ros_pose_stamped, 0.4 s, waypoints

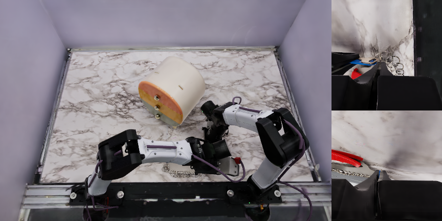R 151 -129 20, -24 25 -94, -16 -96 -21, 3. L 99 -118 32, 3 -41 -91, -98 15 -10, 3. Camera -164 38 965, 49 0 -87, -1 -100 0
right_pose: {position: {x: 0.1515, y: -0.1291, z: 0.0202}, orientation: {x: -0.982, y: 0.067, z: 0.132, w: 0.117}}
right_gripper: {position: 0.0034}
left_pose: {position: {x: 0.0988, y: -0.1178, z: 0.0321}, orientation: {x: 0.627, y: -0.750, z: 0.171, w: 0.122}}
left_gripper: {position: 0.0027}

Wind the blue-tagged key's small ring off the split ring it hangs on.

right_pose: {position: {x: 0.1498, y: -0.1278, z: 0.0196}, orientation: {x: -0.982, y: 0.066, z: 0.135, w: 0.115}}
right_gripper: {position: 0.0000}
left_pose: {position: {x: 0.0959, y: -0.1056, z: 0.0290}, orientation: {x: 0.633, y: -0.756, z: 0.145, w: 0.083}}
left_gripper: {position: 0.0000}
